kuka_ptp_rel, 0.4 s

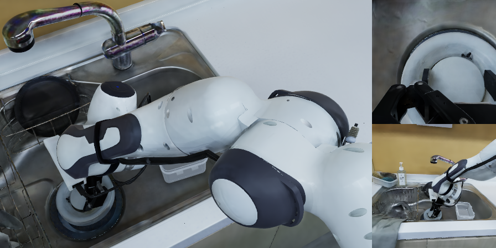R joints 11 56 10 -86 27 145 83, 659 303 147, -2 43 -90, 100 2 -1, 73. Camera 91 341 1153, 50 -30 -81, -51 -86 0

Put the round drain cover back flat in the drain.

PTP_REL {A1 -0.13, A2 1.76, A3 0.43, A4 1.18, A5 0.26, A6 0.63, A7 -0.62}
GRIP(33.2)
